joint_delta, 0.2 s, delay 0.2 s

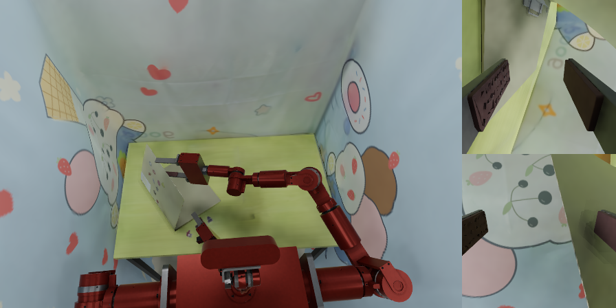R joints -161 -114 153 -62 -53 11 -94, 481 254 274, 24 96 -16, -4 -16 -99, 94. L joints 77 113 150 82 76 -98 5, 336 144 81, 83 49 -27, 11 32 94, 46. Camera -98 20 1218, 55 -3 -84, -7 -100 -1

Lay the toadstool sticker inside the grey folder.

R502499504501514502488500 L500500500500500500500499
